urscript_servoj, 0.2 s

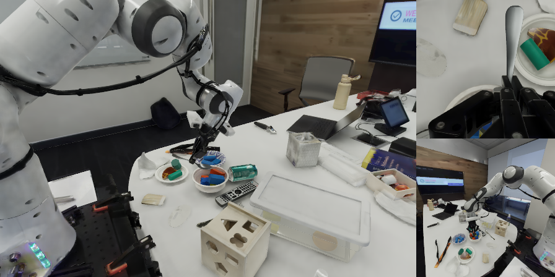R joints 0 53 22 -94 -1 118 37, 506 240 127, -50 14 -86, 34 94 -4, 7. Camera 136 -521 646, 45 77 -45, 86 -51 -1
servoj([-0.0039, 0.9205, 0.3765, -1.6360, -0.0166, 2.0580, 0.6523])
rq_move(236)

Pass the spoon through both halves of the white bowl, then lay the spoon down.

servoj([0.0042, 0.7296, 0.3649, -1.9868, -0.0011, 2.3831, 0.8403])
rq_move(254)
